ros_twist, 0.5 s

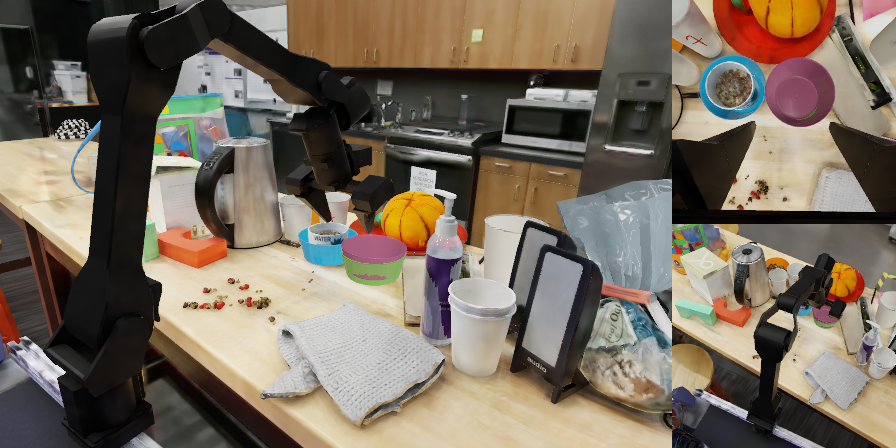R 426 -16 115, 37 -5 -93, -10 -99 1, 86. Camera -166 -405 357, 78 54 -33, 57 -82 0

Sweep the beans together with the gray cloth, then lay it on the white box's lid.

twist: {linear: {x: -0.244, y: -0.160, z: -0.026}, angular: {x: -0.08, y: -0.09, z: -1.29}}
gripper: {position: 0.086}
